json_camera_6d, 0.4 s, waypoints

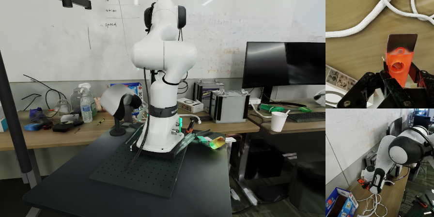R 25 -36 1451, 4 78 63, -99 -6 14, 43. Camera 525, 0 -94 -33
{"arm": {"position": [0.025, -0.036, 1.451], "rotation": [-0.141, 0.624, -0.768, -0.989, -0.057, 0.135], "gripper": 0.043}}

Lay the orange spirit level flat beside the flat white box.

{"arm": {"position": [0.011, -0.007, 1.497], "rotation": [-0.160, 0.632, -0.758, -0.985, -0.050, 0.166], "gripper": 0.004}}
